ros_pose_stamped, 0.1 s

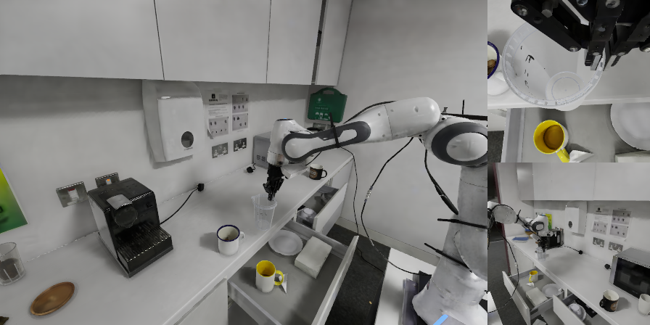R 626 139 169, 3 10 -99, -4 -99 -10, 8. Camera 247 785 628, 60 -71 -37, -76 -65 1
pose: {position: {x: 0.6263, y: 0.1389, z: 0.1688}, orientation: {x: -0.998, y: 0.023, z: -0.016, w: 0.051}}
gripper: {position: 0.0082}

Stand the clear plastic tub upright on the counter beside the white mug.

pose: {position: {x: 0.6695, y: 0.1262, z: 0.1654}, orientation: {x: -0.999, y: 0.006, z: -0.002, w: 0.051}}
gripper: {position: 0.0003}
